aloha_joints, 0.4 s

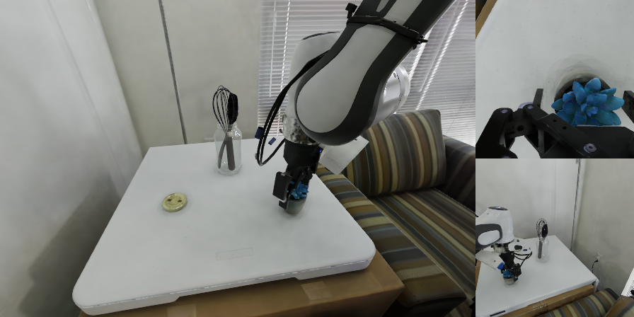R joints 14 42 -7 -116 13 157 -6, 581 60 38, 0 0 -100, -5 100 0, 88. Camera 390 405 373, 66 -56 -50, -66 -75 -3
[0.239, 0.730, -0.117, -2.023, 0.220, 2.743, -0.110, 1.00]

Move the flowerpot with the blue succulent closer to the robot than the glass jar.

[0.257, 0.637, -0.139, -2.065, 0.204, 2.686, -0.098, 1.00]
